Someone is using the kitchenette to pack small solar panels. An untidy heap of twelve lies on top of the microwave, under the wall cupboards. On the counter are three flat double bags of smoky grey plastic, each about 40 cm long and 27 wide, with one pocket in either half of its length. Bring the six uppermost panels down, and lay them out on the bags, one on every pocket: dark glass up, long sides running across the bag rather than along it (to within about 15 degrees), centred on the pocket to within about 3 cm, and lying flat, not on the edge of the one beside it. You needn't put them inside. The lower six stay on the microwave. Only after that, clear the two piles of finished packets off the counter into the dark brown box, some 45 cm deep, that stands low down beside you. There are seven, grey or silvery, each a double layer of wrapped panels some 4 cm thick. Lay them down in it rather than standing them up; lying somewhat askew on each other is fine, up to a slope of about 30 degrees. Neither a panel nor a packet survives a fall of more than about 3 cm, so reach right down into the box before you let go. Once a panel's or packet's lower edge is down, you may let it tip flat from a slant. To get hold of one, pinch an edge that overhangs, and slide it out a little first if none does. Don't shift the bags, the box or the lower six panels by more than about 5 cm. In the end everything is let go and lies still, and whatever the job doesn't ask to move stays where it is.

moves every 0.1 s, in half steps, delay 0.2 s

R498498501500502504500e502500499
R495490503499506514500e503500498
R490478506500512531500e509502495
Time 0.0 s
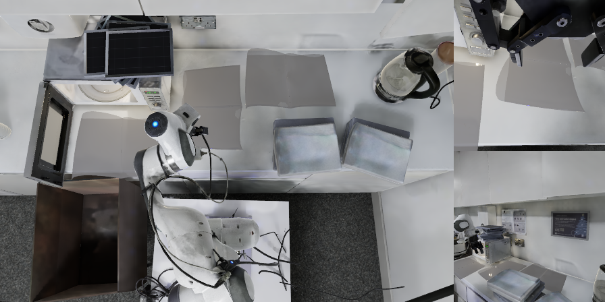C575 R479801345520595522402521502088e498726216

R484458512502518548500e515504491
R479432520505524565500e522506486
R477402528509526579500e526508481
R480376536513526590500e530512477
R489350540518528597500e531514474
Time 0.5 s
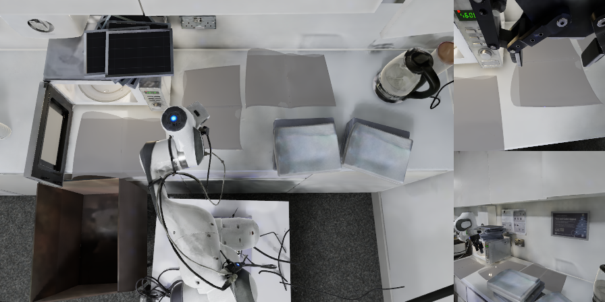C575 R476797347499598521401496513088e500726215

R503328543522528600500e533516473
R520312544526526599500e533518473
R539302540529526597500e532518471
R556304534532524590500e528518473
R570314525532522582500e525518475
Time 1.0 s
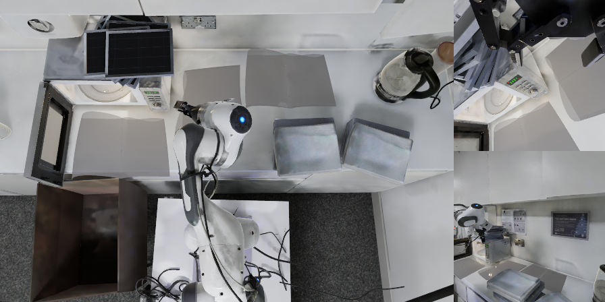C575 R476769355447576537428436528088e506728211

R573336516529518569500e522516479
R567368510524514554500e517512485
R548406506518510536500e511508491
R525444503513504520500e505504497
R511468503508500509500
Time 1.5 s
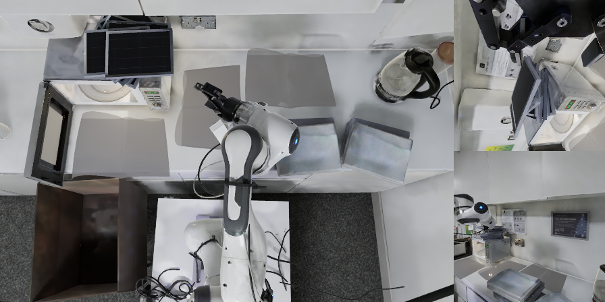C575 R488739359426536556471407522088e510731207

R505480504507500503500
R504484502
R504484502
R504484502
R504488502
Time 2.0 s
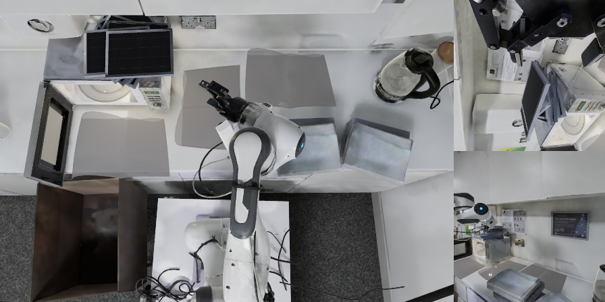C575 R490735359425530558477405520088e511732206

R504492502
R504496502
R504500502
R504502502
R504502502
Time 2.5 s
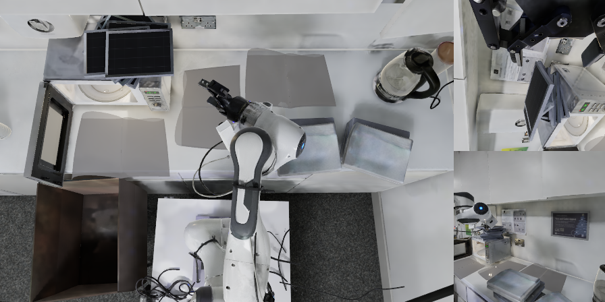C575 R490733359424529559477404517088e511732206

hold
hold
hold
hold
hold
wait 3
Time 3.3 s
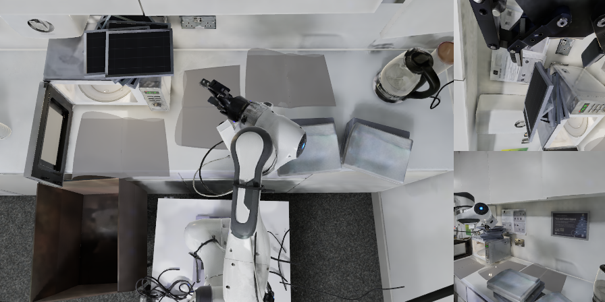C575 R490734360425529559477404517088e510732206

R491496501501500502500e494502499
R467486504505506504500e479506492
R438476510509514506500e453512482
R411480515511524507500e426520471
R396500515511532507500e400532460
R404530512509540506500e385546454
R428560509505546504500e379556452
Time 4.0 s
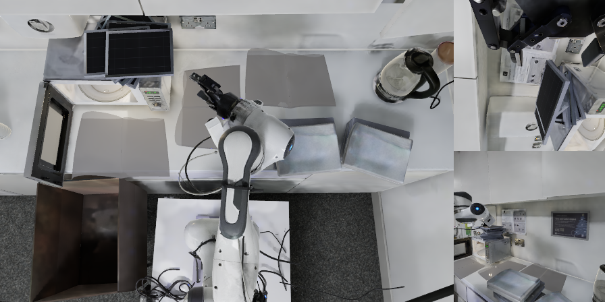C575 R481728363426521564484402514088e505732206

R459580506504548502500e384562457
R488584503502544499500e399560461
R507570496501534497500e426552468
R515544491501524497500e454540475
R519522488502514499500
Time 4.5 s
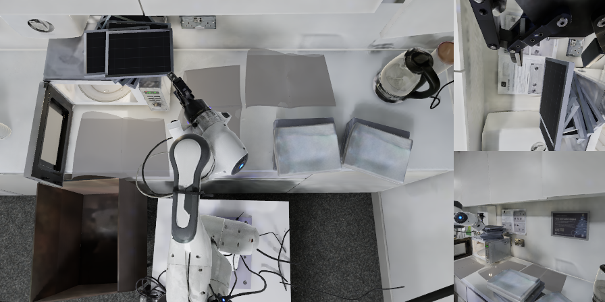C575 R466737368443517581491401514088e487737202

R516510488502510499500
R514508489502506499500
R512508488502506499500
R510508489502506499500
R507506489
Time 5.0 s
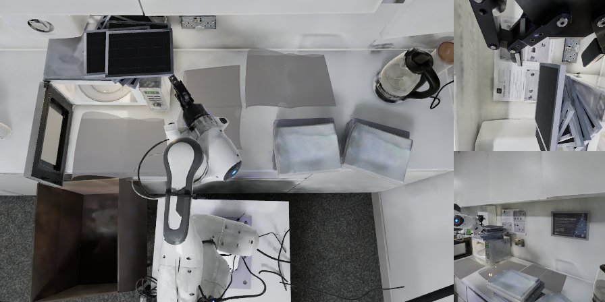C575 R467740368448517584492401515088e482740200

R504504491
R501502494
hold
hold
hold
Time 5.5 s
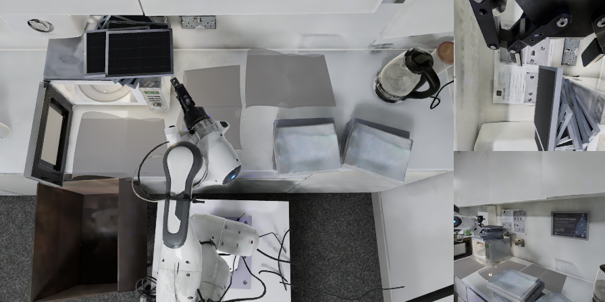C575 R468741366450516585491401514088e482742199

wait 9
R497498502
R498496501
R498496501
R498496501
hold
hold
hold
